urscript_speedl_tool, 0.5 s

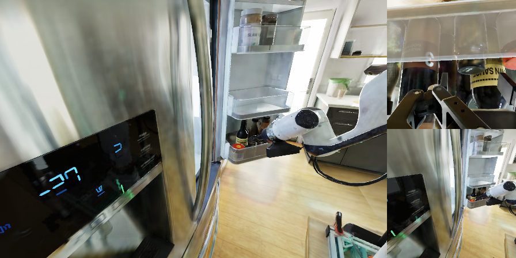R 330 430 728, -13 66 74, -98 1 -17, 65. Camera 607, -1 43 90, 100 3 0

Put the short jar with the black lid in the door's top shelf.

speedl(in_tool([-0.001, 0.000, 0.000, 0.00, 0.00, 0.00]), a=5)
rq_move(67)
